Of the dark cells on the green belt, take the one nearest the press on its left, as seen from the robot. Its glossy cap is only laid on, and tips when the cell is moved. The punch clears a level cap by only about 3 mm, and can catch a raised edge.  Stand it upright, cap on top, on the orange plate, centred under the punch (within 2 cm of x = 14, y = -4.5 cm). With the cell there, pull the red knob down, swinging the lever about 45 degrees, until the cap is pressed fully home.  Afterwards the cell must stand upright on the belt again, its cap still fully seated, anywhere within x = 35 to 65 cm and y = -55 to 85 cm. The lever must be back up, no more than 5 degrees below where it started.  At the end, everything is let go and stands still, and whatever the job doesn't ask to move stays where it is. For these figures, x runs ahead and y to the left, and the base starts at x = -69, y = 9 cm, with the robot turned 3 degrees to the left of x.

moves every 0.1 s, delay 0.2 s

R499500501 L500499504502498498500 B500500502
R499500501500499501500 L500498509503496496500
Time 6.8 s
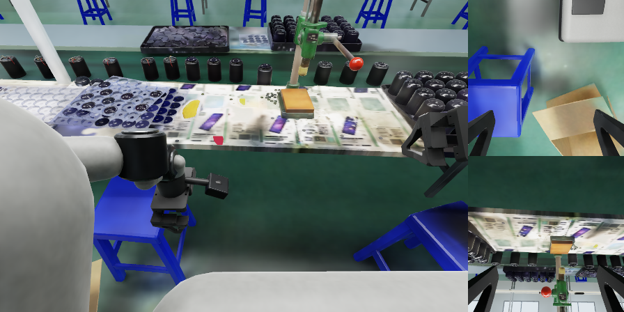C546 R577565316501582557400502499089e617561231 L469619319501600498500498400089e414530267

R497499502499498502500 L500496519507491492500
R495498504498497503500 L501495525511487488500
R494495506498496504500 L501495532514483483500e496494491
R493494507497496506500 L501496534515480480500e497494492
R490494509497494507500 L498493542517478480500
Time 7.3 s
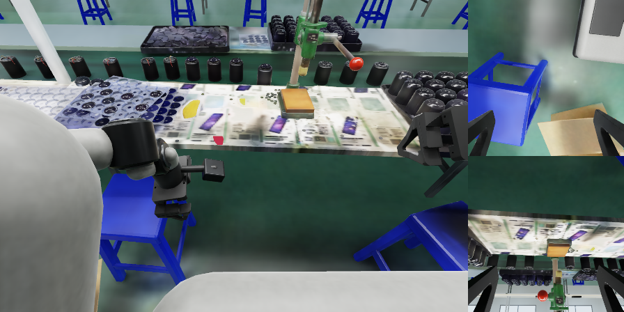C546 R575566317498584555400500496089e618560233 L471617327514598511513509401089e412531265

R488494511496493507500 L497491545518478481500
R487493512495492507500 L498497539516478480500
R486492513495492508500 L498499539515478480500
R485492513495491509500 L498497541516479480500
R485492513495491508500 L500498542517479479500
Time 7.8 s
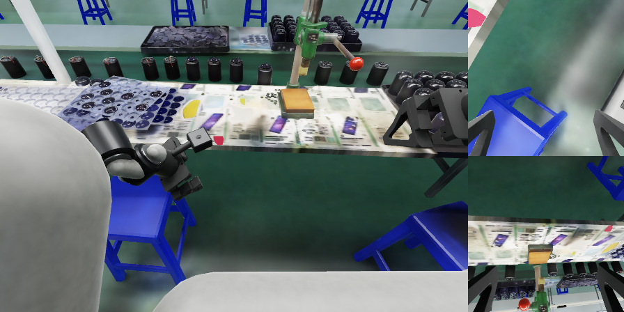C546 R569564321483587546402488486089e620554241 L473614346537580547553524418089e411534264

R487493513495492507500 L504499540517479478500
R488493512496493507500 L503501540516479479500
R491494510496494506500 L503501540516479479500
R492495509497495505500 L503500540516479478500
R494495508498496504500 L504502534514482480500
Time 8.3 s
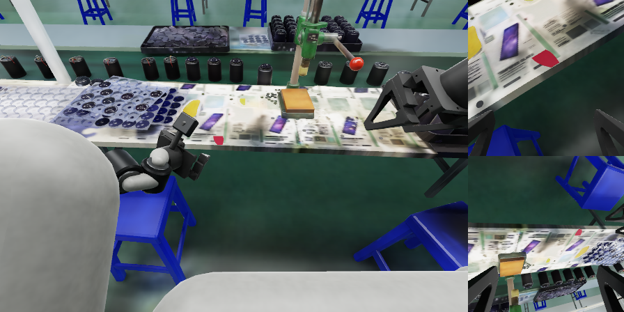C546 R561562326465588533407473474089e621546251 L472612367536546581585519451089e413552266

R496495506498496503500 L504510524511484482500e538595479
R498496505499498502500 L507520510504489487500e536565485
R499496504500499502500e502492502 L505510508503493491500
R501497502e502494499 L497499508502496497500
R499495499 L496496506
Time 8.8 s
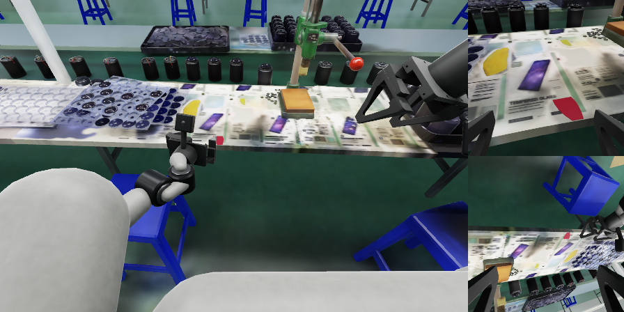C546 R559562329459587526411467470089e620542256 L475613381523520595597500477089e425586262

R497495498 L498497503e503504499
R498499498 L498497503e503504499
R498500497 L497499502
R498501497
hold
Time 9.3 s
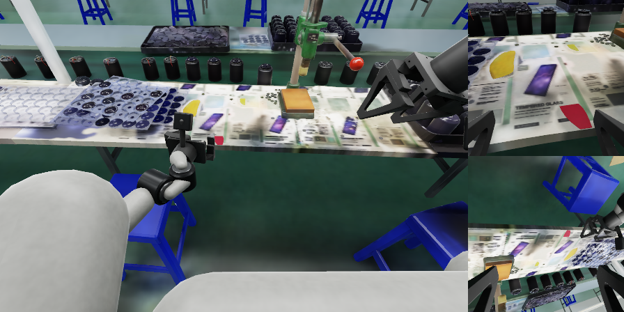C546 R559561330459587527411467470089e621540256 L473612383520518596598500480089e427589262

hold
hold
hold
hold
hold
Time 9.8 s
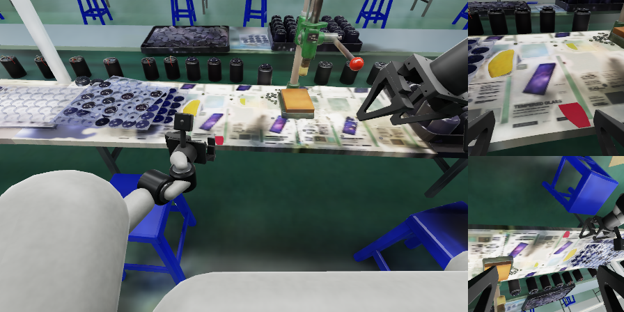C546 R559561329458587527411467469089e621540256 L473613383520518596598500479089e427589262

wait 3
B505500497
B510501494
B515501492
B518502492
B520502491
B520502491
B520503491
B520503491
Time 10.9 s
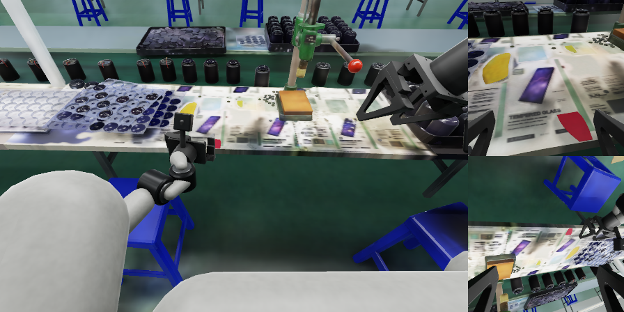C546 R559560328459587527410467471089e619540254 L474612383522518596598500478089e426589263

B519503490
B519503490
B519502491
B519502491
B520503491
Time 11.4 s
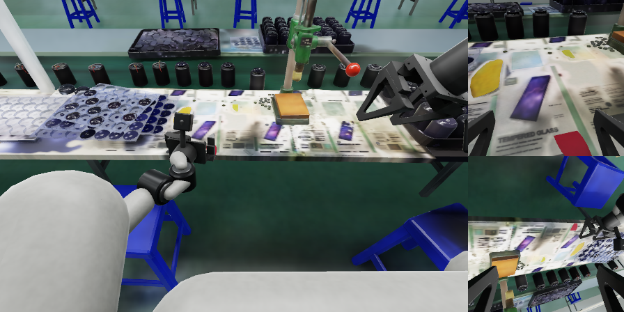C546 R559560328459587527411467470089e620539255 L473611382521518596598500479089e427588262

B520503491
B520503491
B520503490
B520503490
B519503490
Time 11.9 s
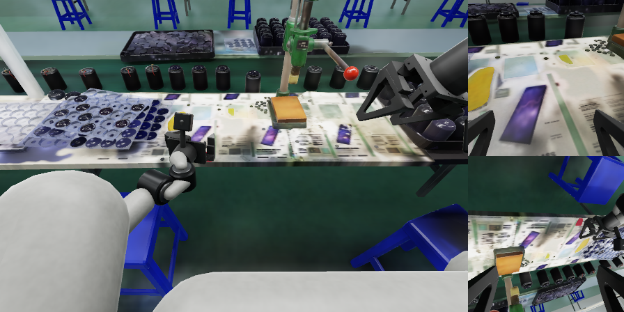C546 R560560330459587527411467470089e621539257 L475611385521518596598500479089e428588264

B519503491
B519503491
B519502491
B520502491
B520502491
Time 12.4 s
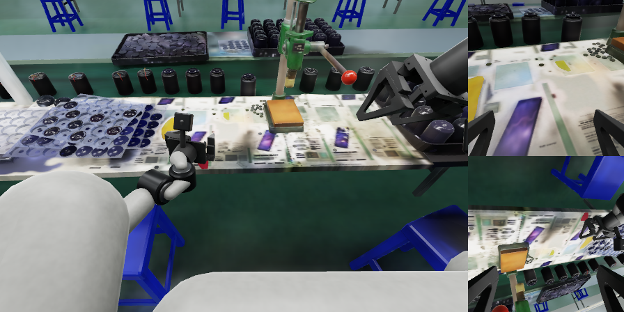C545 R561559331459587527411467469089e622539257 L475611384521518596598500479089e429588264

B520503491
B520503491
B520502490
B519502490
B519502491
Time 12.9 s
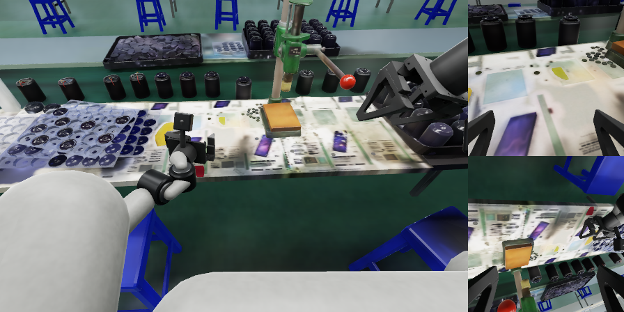C546 R558561329459587527411467470089e620540255 L473613383521518596598500479089e426589262

B519502491
B520502491
B520502491
B520502491
B520502490
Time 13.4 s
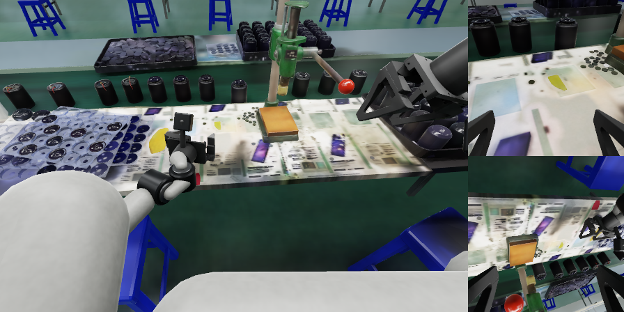C546 R561560330458587526411467469089e624539258 L475611383520518596598500480089e430588262

B520502490
B520501490
B520501491
B519501491
B519501491
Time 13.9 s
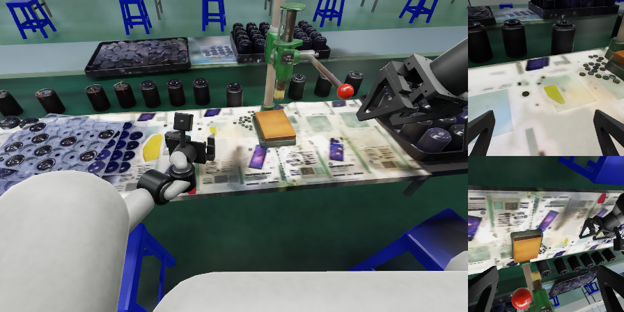C546 R559559330458587527411467469089e621538256 L474611383520518596598500480089e428587262

B519501491
B520501491
B520501490
B520501490
B520501491
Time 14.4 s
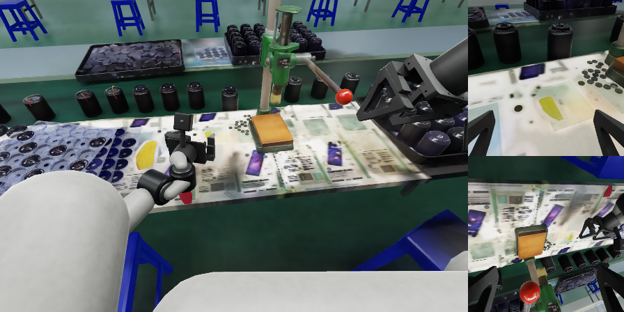C546 R559560329459587527411467469089e621539255 L473612383521518596598500479089e427588262

B520501491
B520501491
B520501491
B520501491
B520501490
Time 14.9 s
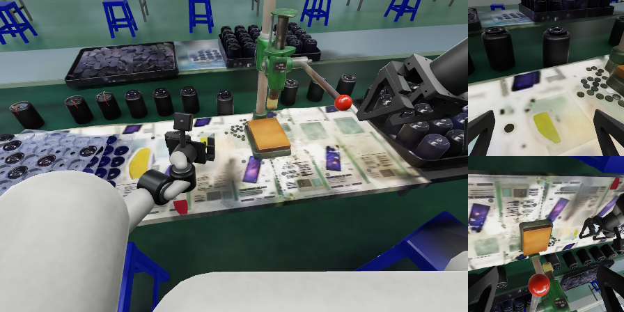C546 R564559327458587526411467469089e627538254 L478611380520518596598500480089e433587259

B520501490
B519501490
B519501491
B519501491
B520502491
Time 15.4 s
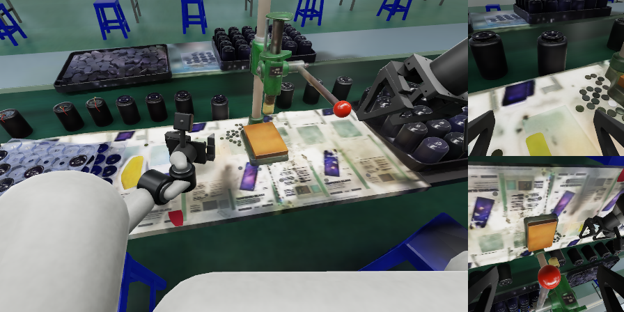C546 R556559325458587527411467469089e618538252 L470611379520518596598500479089e424587258

B520502491
B520502491
B520501491
B520501491
B520501490
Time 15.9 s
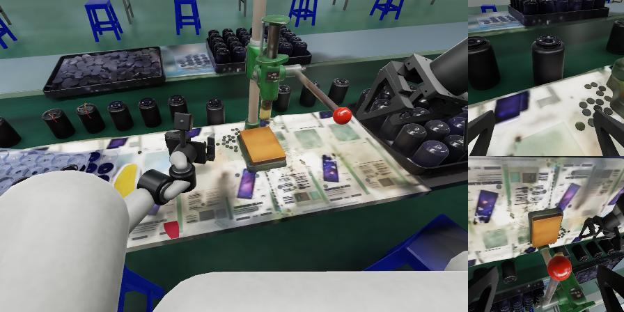C545 R561560330458587527411467469089e623539257 L475611384520518596598500479089e429588263

B520501490
B515501493
B510500497
B505500499
hold
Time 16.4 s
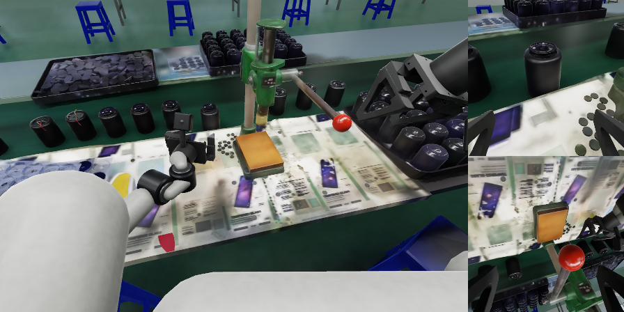C546 R562558333458587527411467469089e624538259 L476610386520518596598500480089e430586265

hold
hold
L501501507
L502502513501499500500
L504503525e526518512
L507503533500499500500e534520517
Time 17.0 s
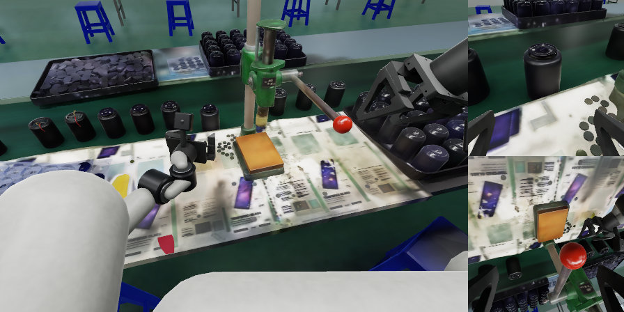C546 R562558332458587527411467469089e624538259 L476610387520518596598500480089e432587266

L505502533
L507504532500498499500
L506501533e529506523
L508499530e530506520
L505498521
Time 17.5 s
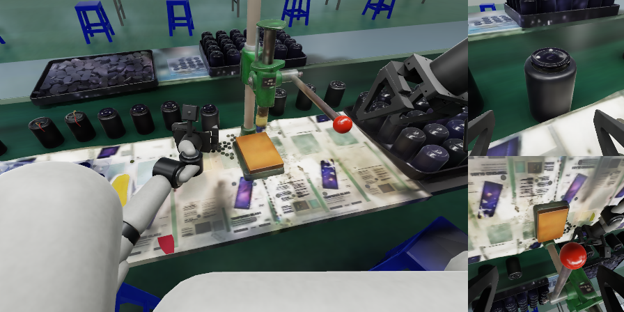C546 R562558332458587527411467469089e624538259 L477614401517519597598501483089e444593274

L505499517
L502500516
L501498515e516502509
L502495512e516503507
L502498509
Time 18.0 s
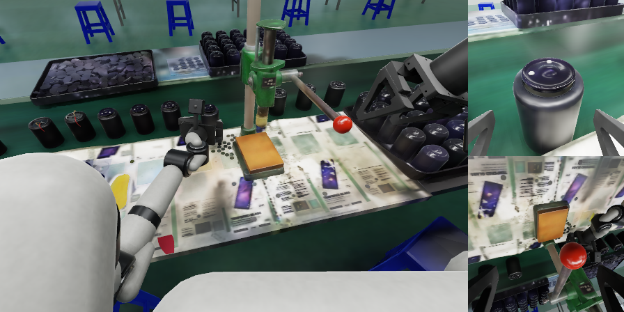C546 R562558332458587527411467469089e624538259 L479616411517519597598501483089e453593281

L504504506
L502503506
L502497507
L502494508
L501496507e510501504
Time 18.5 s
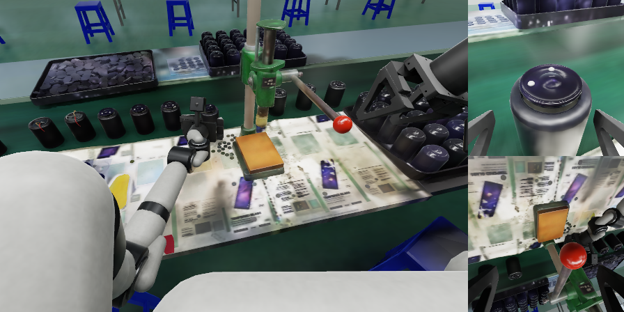C546 R562558332458587527411467469089e624538259 L480617414517519597599500483089e457594284

L500498504e509503501
hold
L501503499
L501503499
hold
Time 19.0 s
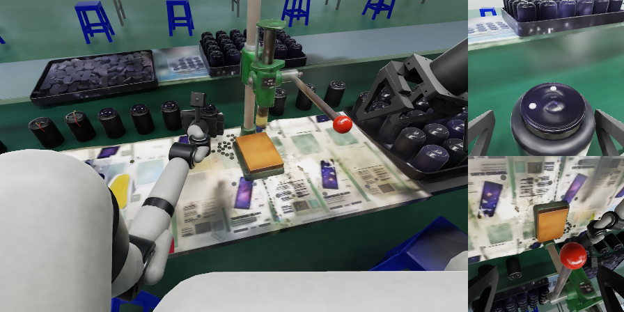C546 R562558332458587527411467469089e624538259 L480614417517517597599500483089e460593286

hold
L501501499500500500489
L500501500500500500489
L500500500500500500494
hold
hold
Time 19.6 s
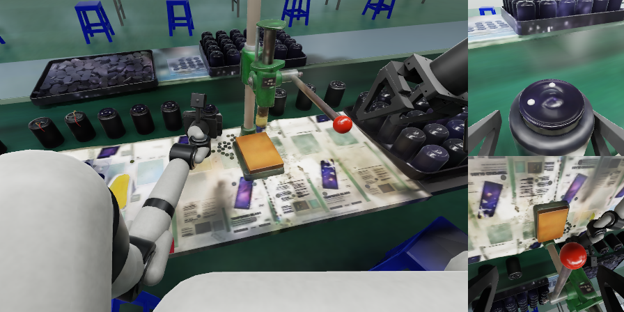C546 R562558332458587527411467469089e624538259 L480615417517518597599500483077e460594285

hold
L499500500500500500476
L499500500500500500476
L500500500500500500486
L500500500500500500490
L499500500500500500490
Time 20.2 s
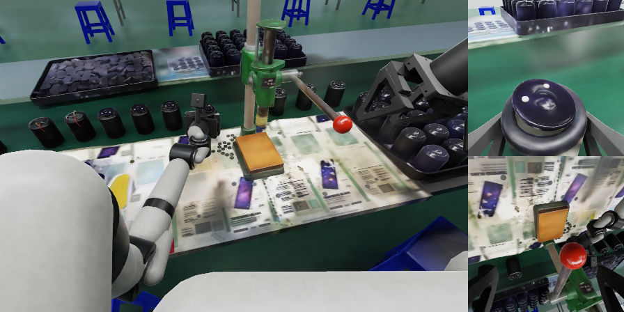C546 R562558332458587527411467469089e624538259 L480615417517517597598500483064e460594285

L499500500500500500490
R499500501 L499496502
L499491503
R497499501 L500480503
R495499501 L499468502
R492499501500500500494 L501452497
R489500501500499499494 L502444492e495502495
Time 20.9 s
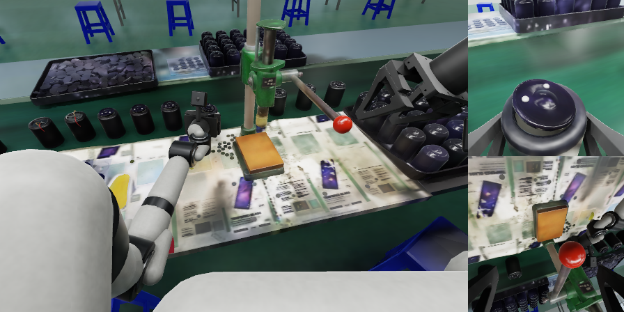C546 R561558333458587527411466470089e624537259 L481613417518520596598500482064e459594285

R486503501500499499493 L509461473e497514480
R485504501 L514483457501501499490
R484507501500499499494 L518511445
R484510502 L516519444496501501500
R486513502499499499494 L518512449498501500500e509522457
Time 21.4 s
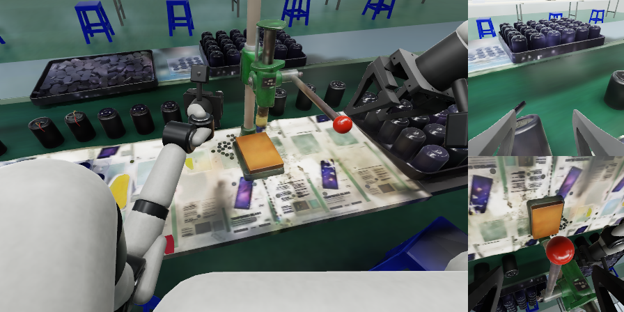C546 R556557334458586528411466470080e623535261 L487591406520514597598500480051e457597279

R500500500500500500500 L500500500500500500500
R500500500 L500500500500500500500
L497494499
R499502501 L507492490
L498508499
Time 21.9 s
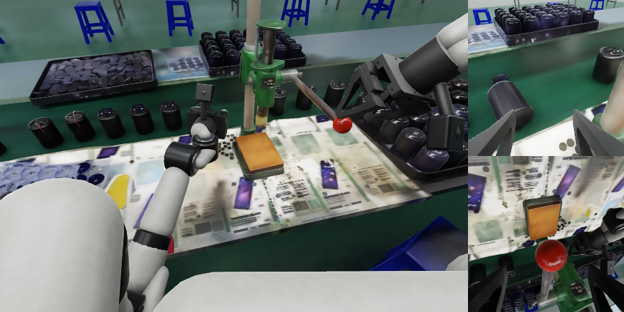C546 R553559335458586528411466470073e623534262 L490594394521517596598501478051e458603268

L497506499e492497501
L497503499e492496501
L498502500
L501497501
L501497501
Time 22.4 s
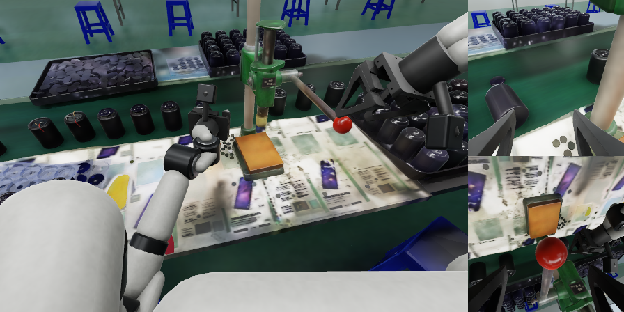C546 R553559335458586529411467470073e623534262 L491595392521517596598501478051e456603267

L500499500
hold
hold
hold
R501499499500500500518 L499501499498499500539
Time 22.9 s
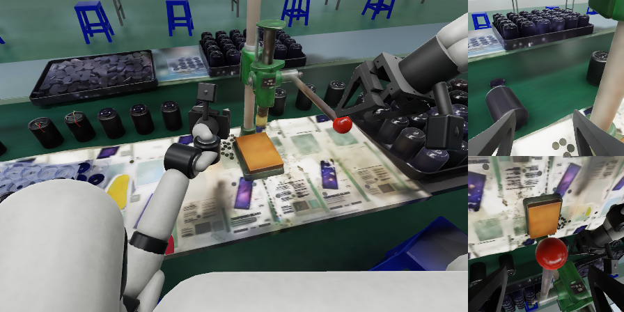C546 R553559335458586529411467470073e623534262 L491594392521517596598501478051e456603267

R502497499500500500518 L498502499496499500539
R503493498500500500512 L497504498490497499525
R505489497 L494504497485495498506e528506507
R510485496 L492500497481493497500e539506514
R514481496 L491500497479492496500
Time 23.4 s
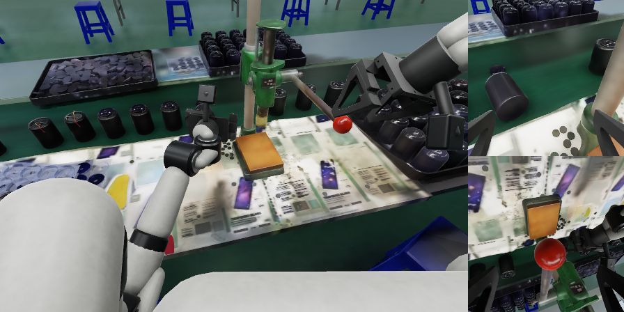C546 R553558335458586528411466470089e623534262 L490598391518528594598499481089e458602269

R519480497 L492505496477492496500
R524479498 L490504497477492496500
R528484499 L492505497477492496500e546484533
R529487499 L494506497477492496500e547479534
R530491500 L496506497476492494500
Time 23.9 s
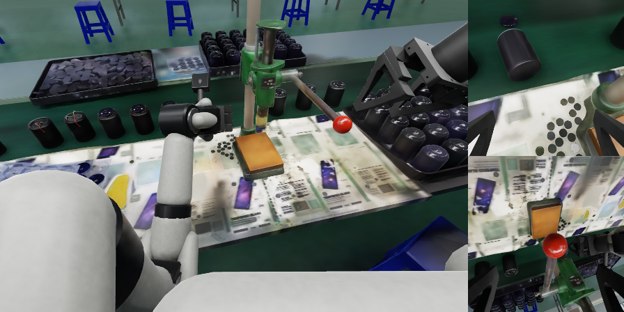C546 R559552331458587527411467469089e624535260 L485601389508562578600491497089e474600280

R530493500 L497509500482491495500
R521492501 L496503497487495498500
R511492502 L500493495491499498500
R514492500 L497498497488497498500
R511492498 L495497496487497498500
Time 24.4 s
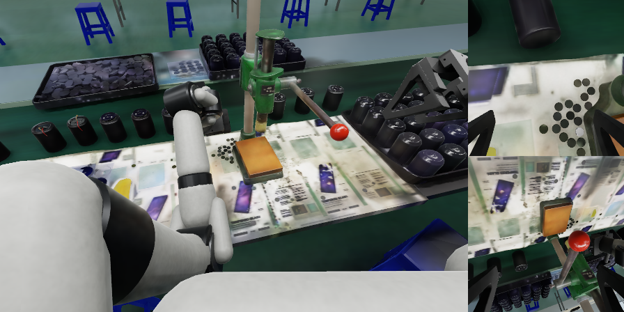C546 R568557323458586528411467469089e623542249 L480612381504582557598487512089e485594283

R515494496 L497501496484495498500
R509494496 L497494496487497498500
R513494496 L497496496483496497500
R515494495 L496499495479494497500
R518493496 L496500496479494497500
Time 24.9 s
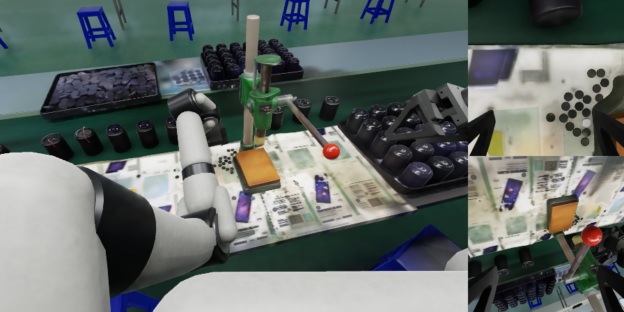C546 R574569332458586529410467471089e622548254 L478628389504593538597488521089e486588299

R513490497 L503494501484496497500
R509493499 L502493504490497499500
R510496501 L501494503494498500500
R508501500 L501495503
R505500500 L499496501
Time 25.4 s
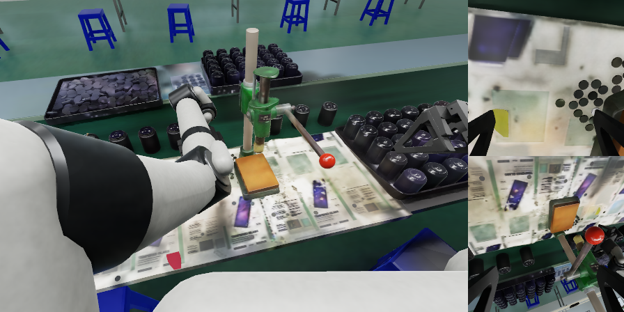C545 R580571327457586529411467467089e624550248 L476635381505599509594492534089e487566306

R504500501 L498499499
R504498502 L498500498
R505497502 L498501498
R504497502 L499502497
R503498501 L500501498
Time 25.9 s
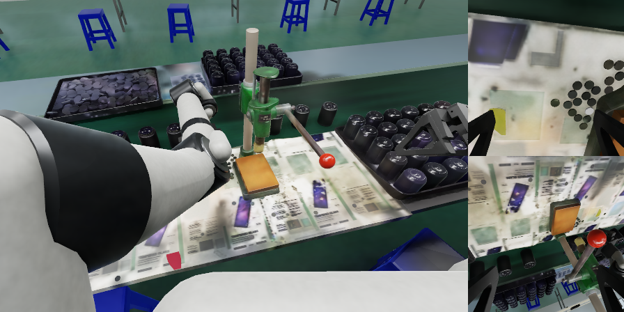C545 R581572327457586528411467468089e624549247 L476633383505599509593492535089e487562308

R501498500
R501498501
hold
hold
hold
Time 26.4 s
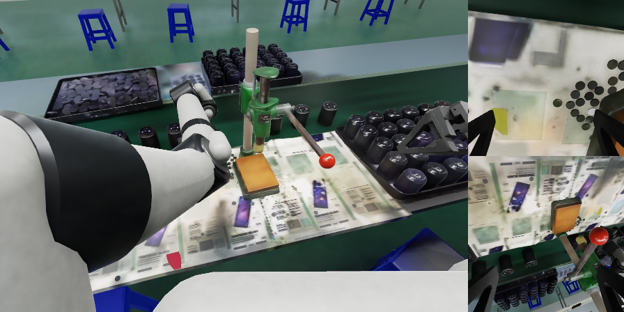C545 R581571327457586529411466468089e624549248 L476634382505600509593492535089e487562308

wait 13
B505500500
B510500500
B515500500
B519501500
B520501500
B520501500
B520501500
B520501500
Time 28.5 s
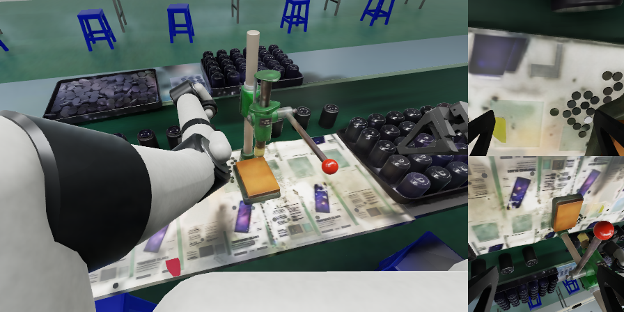C546 R579574327458586529411466470089e620552246 L475636383505600508594492533089e484565309

B520501500
B520501500
B519501500
B519501500
B519501499
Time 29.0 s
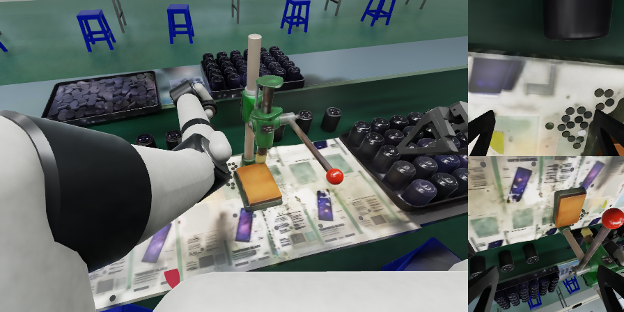C546 R585575324458586529411466470089e626553244 L481637381505600508594492533089e490566307

B520501500
B520501500
B520501500
B520501500
B520501500
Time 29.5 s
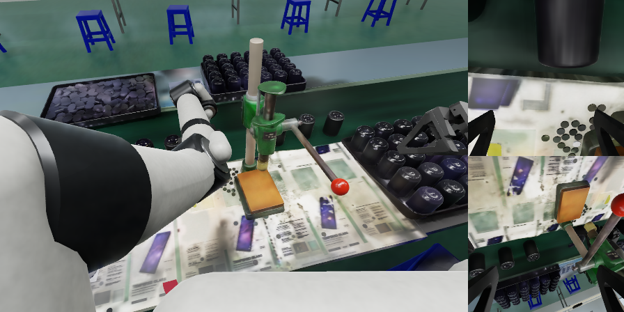C545 R581573324458586529411466470089e622551244 L477635381505600508594492533089e486564306

B520501500
B520501500
B519501500
B519501500
B519501500
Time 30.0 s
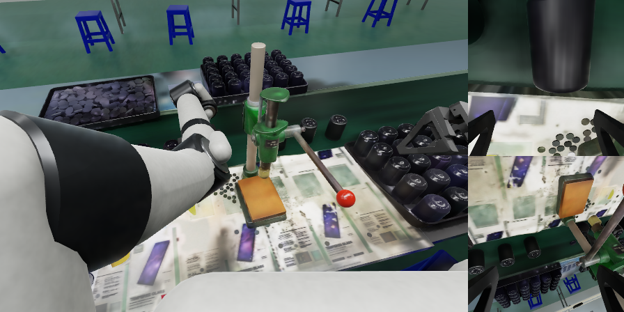C545 R585574327458586529411466470089e625552247 L480636384505600508594492533089e490565310

B519500500
B520500500
B520501500
B520501500
B520501500
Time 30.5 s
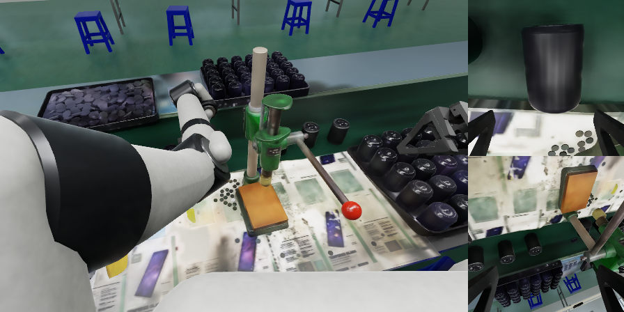C546 R582576327458586529411466470089e623554247 L477638384505600508594492533089e487567309

B520501500
B520501500
B520501500
B520501500
B520501500
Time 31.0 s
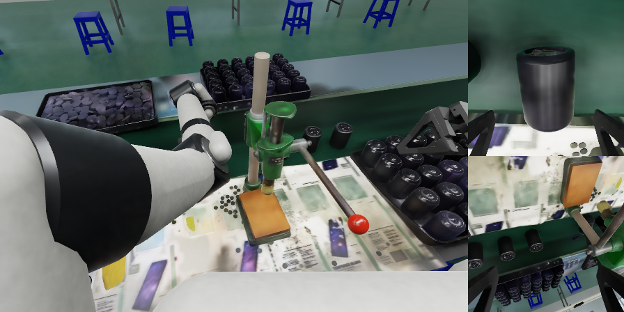C546 R577575324458586530411466471089e618553244 L473637382505600508594492533089e482566308

B515500500
B510500500
hold
hold
hold
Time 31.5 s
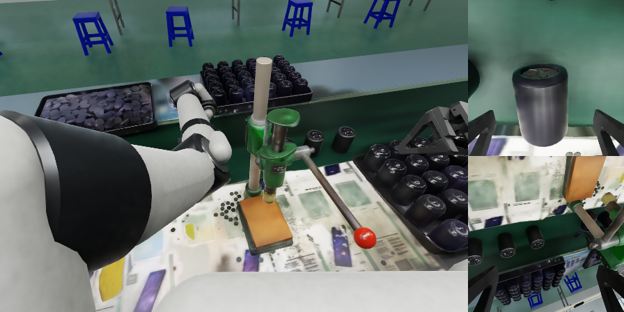C546 R586573324458586529411466469089e627551244 L481635380505600508594492534089e491564306

hold
R500506500e500504501 L500505500e499505500
R500513500e500511501 L500512500e499512500
R500519499e500518501 L500519500e499519500
R498521499e500521501 L500522500e499523500
R498522499e500522501 L500523500e499524500
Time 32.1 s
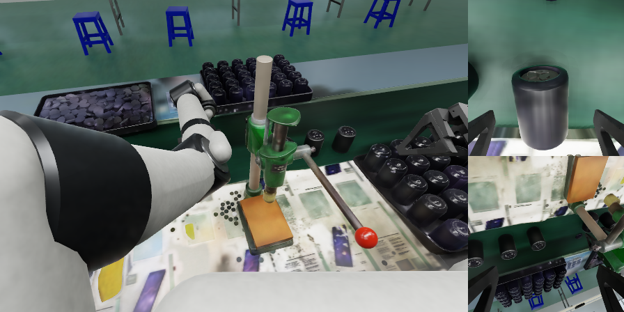C546 R586575324458586528411466470089e627552244 L481636380505600508594492534089e491565306

R498516499e500516500 L500517500e499518500
R499510499e500510500 L500511500e499512500
R498505499e500505501 L500506501e499507500
R497504498e500504501 L499504501e500507500
R498505499e500504501 L500505501e500507500
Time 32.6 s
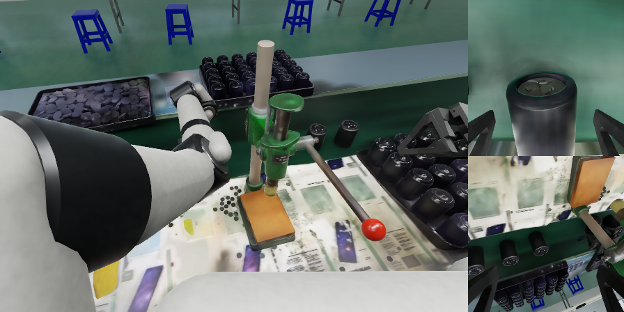C546 R583576323457586529411465470089e624554243 L478638379505600508594493534089e488567305

R498507498e500504501 L501505500e500506500
R498504498e500504501 L500504501e500506500
R496502498e500504501 L499503501e500507500
R497505498e500504501 L501504501e500507500
R499508498e500504501 L501504501e500506500
